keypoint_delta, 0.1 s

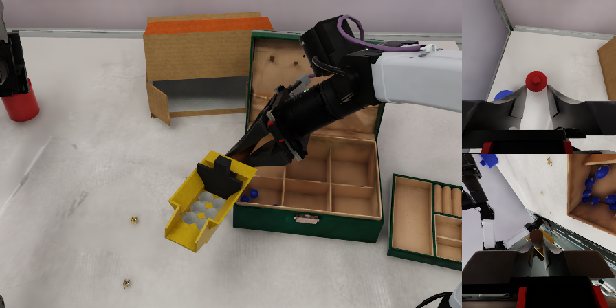R 14 543 491, -79 61 0, 56 73 -39, 18. L -395 588 723, -15 40 90, 99 3 16, 43. Camera 699, 1 74 67, 100 -1 0

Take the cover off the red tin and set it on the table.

R502521504510513484495492491 L497500506500497503492501497
